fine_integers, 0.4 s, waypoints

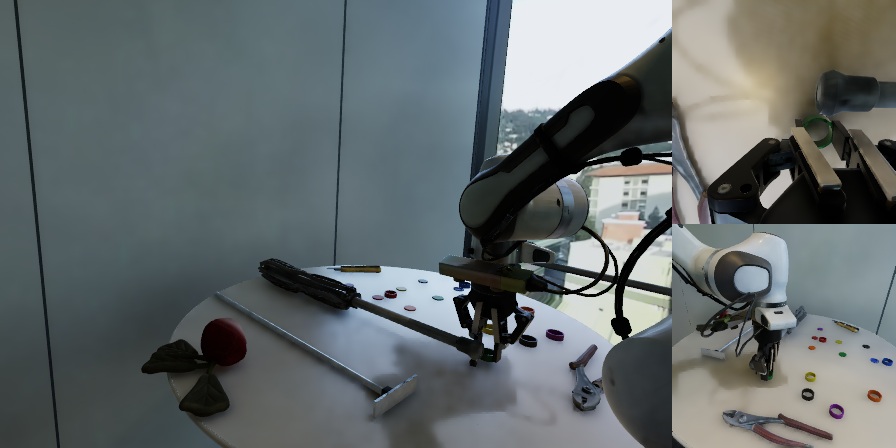R 297 -159 19, -2 2 -100, 100 6 -2, 32. Camera 18 470 347, 74 -66 -16, -66 -75 4
29652,-15930,1898,-21344,-22642,61,3239

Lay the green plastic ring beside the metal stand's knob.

30126,-15861,1484,-21623,-22749,-12,7294
